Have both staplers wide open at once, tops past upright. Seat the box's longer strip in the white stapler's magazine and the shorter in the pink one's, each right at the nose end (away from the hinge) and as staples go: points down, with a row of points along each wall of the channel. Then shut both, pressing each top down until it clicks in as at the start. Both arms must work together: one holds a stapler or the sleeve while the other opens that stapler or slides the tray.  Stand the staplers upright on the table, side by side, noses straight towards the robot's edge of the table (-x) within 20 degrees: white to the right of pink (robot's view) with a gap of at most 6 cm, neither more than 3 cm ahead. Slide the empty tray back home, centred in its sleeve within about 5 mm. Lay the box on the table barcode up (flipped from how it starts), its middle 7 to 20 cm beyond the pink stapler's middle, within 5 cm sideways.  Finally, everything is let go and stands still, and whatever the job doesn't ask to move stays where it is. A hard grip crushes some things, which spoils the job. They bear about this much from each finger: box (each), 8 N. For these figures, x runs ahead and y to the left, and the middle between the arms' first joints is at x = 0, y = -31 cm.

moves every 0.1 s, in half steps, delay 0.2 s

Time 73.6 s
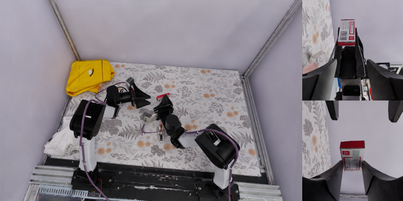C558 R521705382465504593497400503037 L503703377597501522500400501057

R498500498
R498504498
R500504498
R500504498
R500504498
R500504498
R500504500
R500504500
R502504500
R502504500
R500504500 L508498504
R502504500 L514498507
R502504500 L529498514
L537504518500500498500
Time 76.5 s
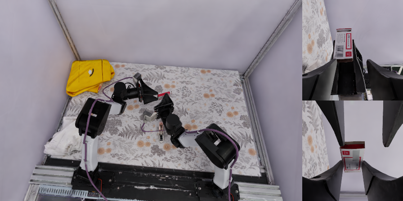C558 R522703383466501594499400501037 L513699381598497521498400495057

R490500497 L517526509490496503500
R490500497 L514524505490496503500
R490496497 L512520501490498503500
R490492497 L508512502494498502500
R488488497504496504500 L506508500
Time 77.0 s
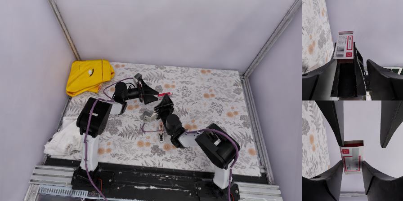C558 R522705383467503594498400503037 L514701382598498522499400498057

R488486497504496504500 L506506498
R488486497504496504500 L504506498
R488486497504496504500 L504506496
R488486499504496504500 L502504496
R488486499504496504500 L502504496
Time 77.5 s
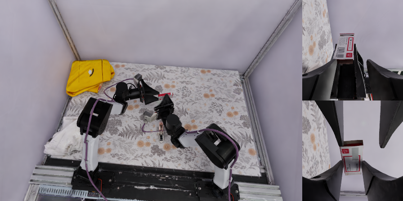C558 R523705383467504594497400503037 L514702383597499524499400499057

R488486499504496504500 L502504496
R488486499504496504500 L502504496
R490486499504496504500 L502504496
R490488499504496504500 L502504496
R490488499504496504500 L502504496
R490488499504496504500 L502504496
R490488499504496504500 L502504496
R490488499504496504500 L502504496
R490488499504496502500 L502506496
R490488499504496502500 L502506496
R490490499 L502506496
R490490499 L502506496
R492490498 L502506494
R490490499 L502506494
R490490499 L502506494
R490490499 L502506494
R490490499 L500506494
R492490498 L496506492
R492490498 L489506489
R490490499 L481508485
R490490499 L477508483
R490490499 L471510480
R492488498 L469508480
R496486500 L467506480498504500513
R500484502 L465504478500504500513
R504484504 L465504478498504502511
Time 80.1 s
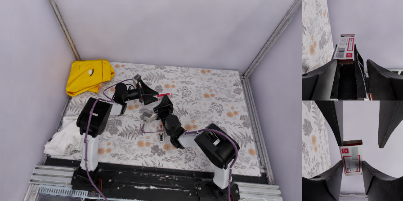C558 R521706382465504594497400503037 L513702383597499524499400499058

R506482504504504504500 L469510478
R510484505504506504500 L473512482496504504500
R512484507504506504500 L477512481496504504500
R514484507504506504500 L477512481496504502500
R514484507504506504500 L477512483
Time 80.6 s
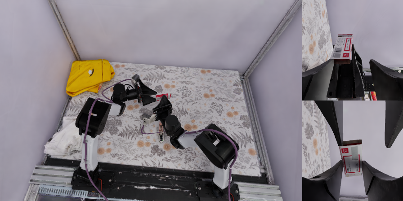C558 R519706382462504592497400503037 L511701382597498525498400498068

R512484505504506504500 L477512483496504504500
R514484507504508504500 L479512485496504504500
R518486507504510504500 L483512487496504504500
R523486511504512502500 L489512491496504504500
R527488510502512502500 L496514492496504502500
R527490512502512502500 L498514494496504502500
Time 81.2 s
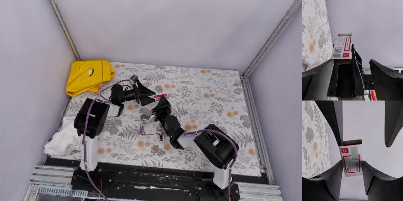C558 R517705381459504591497400503037 L509701381597497525498400498068

R525490511502512502500 L500514492496504502500
R523490509502510502500 L500514494496504502500
R521490509502510502500 L500514492496504502500
R521490509502510502500 L500514494496504502500
R521490509502510502500 L500514492496504502500
R518490507502510502500 L500514492496504502500
R514492505502506502500 L500512494496504502500
R498546492487496487500 L503486512504498498500
R483606487472490474500 L503466520512494493500
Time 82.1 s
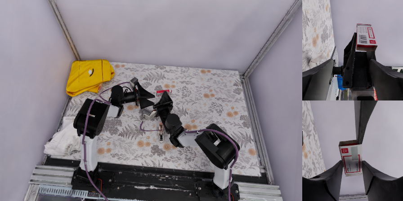C558 R521694383466490594507401492037 L509706378598502521501400504069

R479626491466490468500 L503464520514494493500
R482620493468490468500 L503464520514494493500
R482602497470492472500 L503466516514494493500
R482578497477492477500 L503474512510496495500
R486550499483494485500 L500486506504496496500
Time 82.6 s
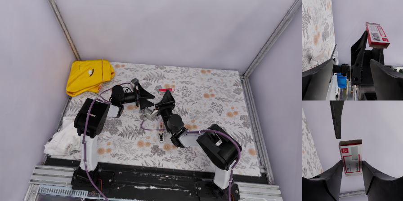C558 R522695383467490594507401492037 L509705378598502521501400503069

R490530499489496491500 L500492504
R494520498494498492500 L498496502
R498512500496500496500 L500500500
R500504500
hold
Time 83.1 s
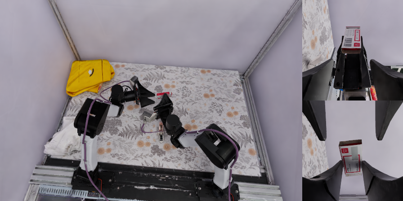C558 R520703382464501593499400500037 L509703380597499523499400500069

R502496500
R502494500
R502494500
R502494502
R502494502
R500494500
R500494500
R500494500
R500494500 L500502498500504500500
R500494500
R500494500 L500502500500512498500
R500496500 L502504502502520494500
R500496500 L502506506502526492500
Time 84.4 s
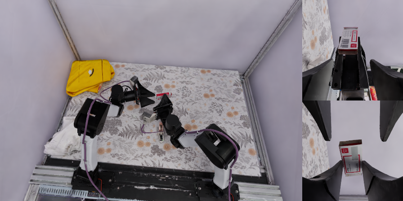C558 R520704382463502593498400502037 L509703380597499522499400500069

L500508504501530490500
L498508504501530490500
L498506506503532490500
L498502500504524494500
L496500494504516496500
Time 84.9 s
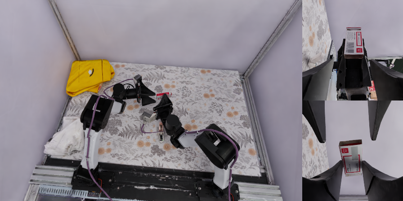C558 R520703382463501593499400501037 L510705382599494509494400501069

L495496490502508500500
L498494496
L506496502
L512496503
L518496505
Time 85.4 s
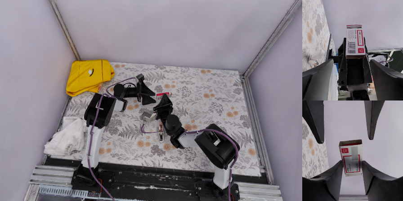C558 R520703382463501593499400501037 L511705382600491501491400500069

L520496507
L518500507
L522502507
L523502509
L521502509
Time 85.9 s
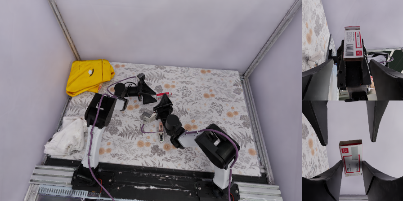C558 R520703382463501593499400501037 L512704382600491500491400499069

L523502509
L525502509
L523502511
L517502509
L513504509
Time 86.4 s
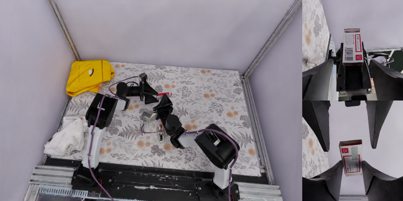C558 R520703382463501593499400501037 L515704382600492499492400499069

L509504510
L507504510
L507504510
L506504508
L506504504
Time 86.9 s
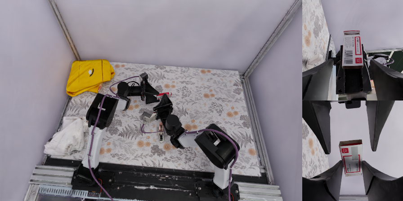C558 R520703382463501593499400501037 L516704383600492500492400499069

L504506502
L502506500
hold
hold
hold
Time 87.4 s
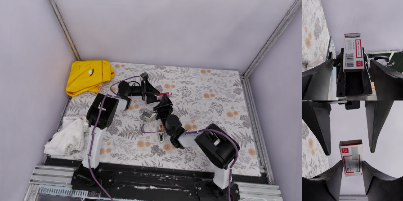C558 R520703382463501593499400501037 L517704384600492501492400499069

hold
hold
L498494500500502498485
L500490500500502498485
L500490498500502498488
L498490496
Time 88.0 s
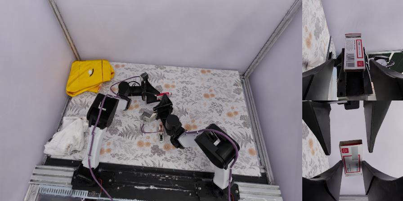C558 R520703382463501593499400501037 L517704384600492501492400500061

L498492496
L498492496
L498492496
L498492496
L498492496
L498494496
L498496498
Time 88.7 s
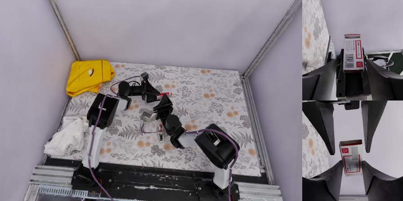C558 R520703382463501593499400501037 L517704384600491501491400500055

hold
hold
hold
hold
L500500500500500502495
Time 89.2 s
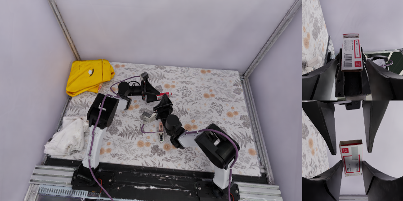C558 R520703382463501593499400501037 L517703384600491500491400500055

L500500500500500502495
L500500500500500502495
L500500500500498500495
L500500500500498500495
L500498500500498500495
L500498500500498500495
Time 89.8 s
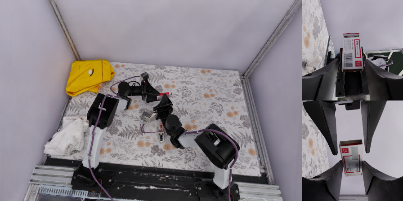C558 R520703382463501593499400501037 L517704383600491500491400500048

L500498500500498500495
L500498500500498500495
L500498500500500500495
L500496500500500500495
L500498500500500500495
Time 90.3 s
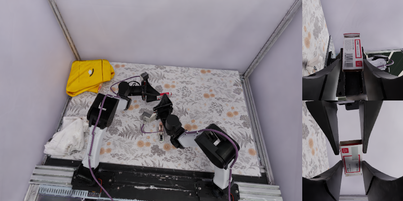C558 R520703382463501593499400501037 L517704383600491500491400500041

R500496500 L500498500500500500495
R500496500 L500496500500500500495
R500496500 L500498500500500500495
R500496500 L500498500500500500508
R500496500
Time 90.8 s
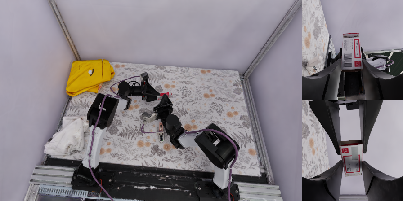C558 R520704382464502593499400501037 L517704384600491500491400500037

R500496500
R500496500
R500496500
R500496500
R500496500
R500496500
R500496500
hold
R500496500
R500496500
hold
R500496500500500500523
R500496500500500500523
R500496500500500500518
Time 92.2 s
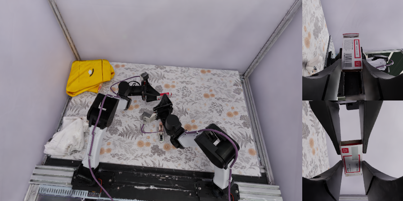C558 R520704382464502593499400501041 L517704384600491500491400500037

hold
hold
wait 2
R523498487
R546498471
R566504462494510508495
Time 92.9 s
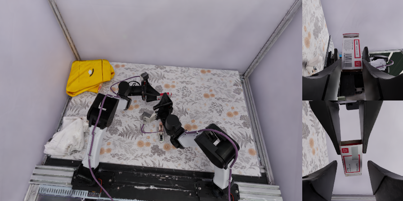C558 R520704382464502593499400501059 L517704384600491500491400500037

R576510461491518517495
R571510474486530527495
R569518478482538531495
R567522480478542533495
R565532476474544534495
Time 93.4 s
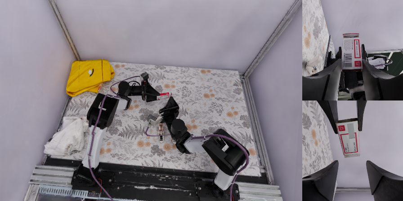C558 R530702376471502596509401505053 L517704384600491500491400500037

R562540472470544532495
R562542472468544532495
R561542476468546532495
R557538479470546532495
R551536483470546532495
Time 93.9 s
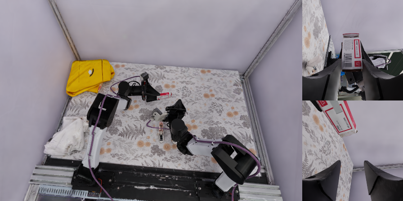C558 R538702373490509599530405512045 L517704384600491500491400500037

R551538483470544532495
R551540485470544532495
R555542487468546530495
R555542489468546530495
R562544490468548528495
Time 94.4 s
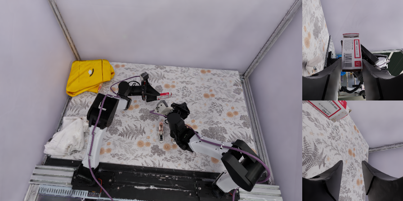C558 R544704371509524597554417515037 L517704384600491500491400500037

R563544488468548528495
R561544486469546526495
R551544487473538518495
R543548485473534514495
R535554486471530512495
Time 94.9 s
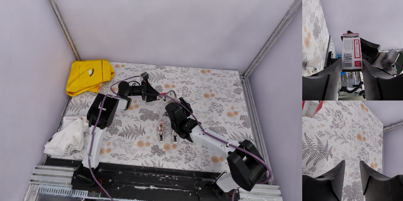C558 R551705371523540589575434510029 L517704384600491500491400500037

R531556490471528512495
R531558490469530516495
R529560490469532518495
R525556488471528516495
R521550487476520507495
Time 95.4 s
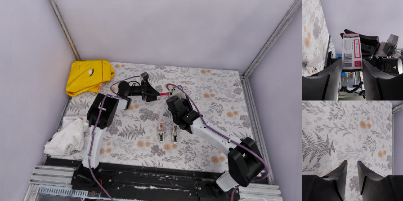C558 R554707371531552580584446502021 L517704384600491500491400500037

R519546485480512499495
R517540487484508495495
R515536491486506493495
R514532495488504493495
R514528495490504493500
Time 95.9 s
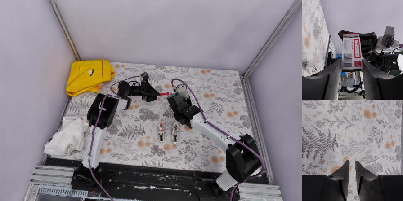C558 R556710370533559573588453498013 L517704384600491500491400500037

R510518497494502494500
R506504500
hold
R502496502
hold
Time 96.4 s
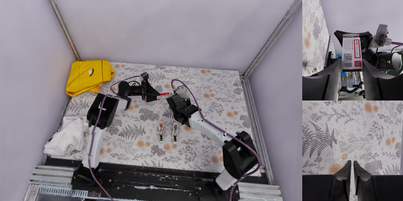C558 R557714370536562569587451499007 L517704384600491500491400500037

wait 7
R500504502495512510500
R500512504487522519500
R498522504482532529500 L498502500506498502500
R498540496474536534500 L496506500510496503500
R497554484468538536500 L492508496525492509500
R495554478466540538500 L488512495535488514500
R491552481468540540500 L486514493543484517500
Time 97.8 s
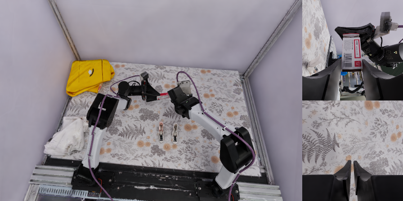C558 R558713374538569562591461488007 L517703383600491500491400496037

R489550481468540540500 L486514495547482519500
R487550483466540540500 L484520497549482521500
R483552485466540540500 L482528501547482523500
R479552487466540540500 L482534501545482523500
R477554485464542540500 L480536501546482525500
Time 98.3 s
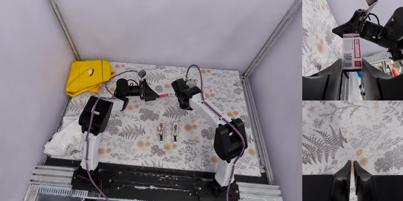C558 R558720376532585542593480468007 L515700380600499507501407464037

R473552488464542540500 L480540497546484525500
R473550490464542542500 L482540497548484525500
R473550490464542542500 L488546495548488525500
R471546488464540542500 L494554492546492527500
R469544488464540542500 L502562492546496529500
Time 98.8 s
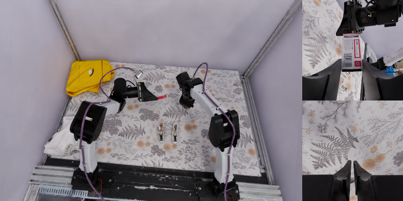C558 R556728380520595523586495448007 L511701379598506519517423438037

R467542486464540542500 L509568485544502531500
R465540482464542542500 L517574481546506533500
R463538480462542542500 L517578481546508535500
R461534478462542542500 L517580481546510535500
R459532476462542542500 L515578483544510535500
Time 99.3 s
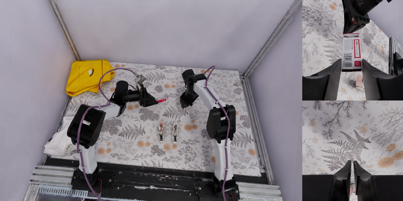C558 R553734384503599510573504432007 L513708378596514524528445421037

R458530472462542542500 L515576483544510535500
R456528473462542542500 L515576483544510535500
R457526477465544544500 L515574481546510535500
R457528477465544544500 L517572481546510535500
R463528476466536538500 L521568487534508528500
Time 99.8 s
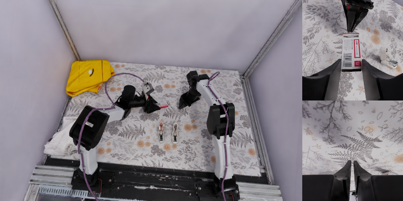C558 R549739384481598497552508415007 L517719376593527525531480407037

R469528476470528532500 L524560495521506519500
R473524476473522526500 L522554499509504512500
R476520473477518521500 L518558501503502510500
R478518473479514519500 L520556503498502508500
R480516475481512517500 L522550503500504506500
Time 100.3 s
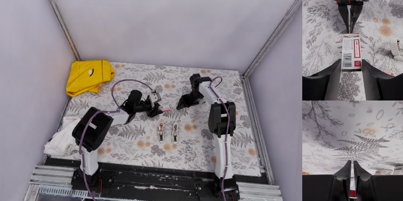C558 R546742384467594493537507407007 L520724374591532528530498405037

R483512477483512515500 L524542503
R485514477481512515500 L526536506
R484512475481510515500 L526532506
R487508477483508513500 L524526507
R486510475483506511500 L520524505
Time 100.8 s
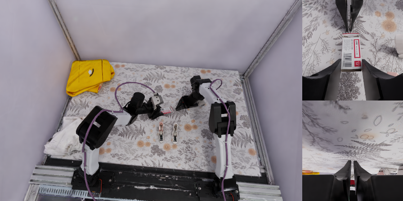C558 R545743384462592493532506406007 L522729374589535528530500405037

R486512473483506511500 L516520503
R486512473483504509500 L514520503
R488512475485504509500 L514522503
R493506484490502505500 L514522501
R497502486492502502500 L512522499
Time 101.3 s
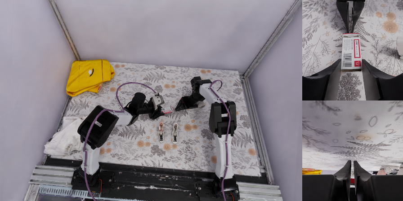C558 R544744383458590491530504405007 L523730375589535529530500405037

R500500492 L508514496
R500500494 L506500498
R502500496 L504492500
L504494498
L500498496
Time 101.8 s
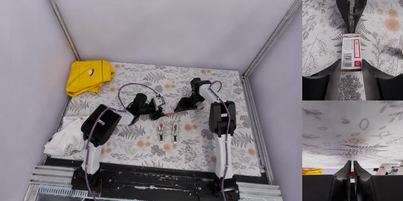C558 R543744381456589488528501404007 L525733375590535527529500404037

hold
hold
hold
hold
hold
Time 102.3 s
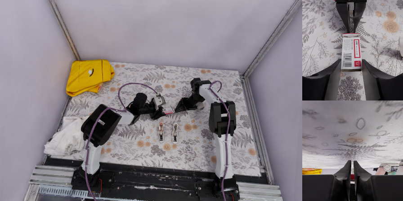C558 R543744381456589487528500404007 L525732375590534526528500404037

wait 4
L498508496498500508500
L496516494497500514500
L502510496492500527500
L506498498488500539500
L506478504488498539500
L494468500490496539500
L478472493488494537500
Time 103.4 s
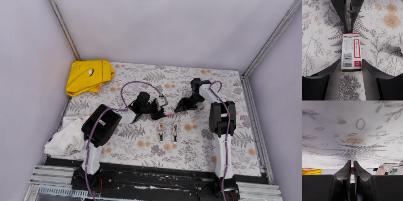C558 R544745381456589487528500404007 L526734375587544523526500403037

L467472492488494535500
L471468492492496531500
L473464490494496526500
L477460491493496524500
L484452495493496522500
